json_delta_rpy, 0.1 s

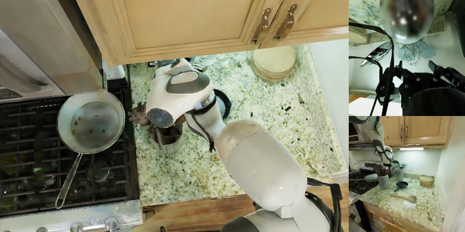R 769 94 281, 87 -13 -48, 18 98 4, 88. Camera 263 112 1104, 31 -1 -95, -5 -100 -1

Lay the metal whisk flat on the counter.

{"arm": {"position": {"x": -0.2, "y": 0.1, "z": 0.5}}}
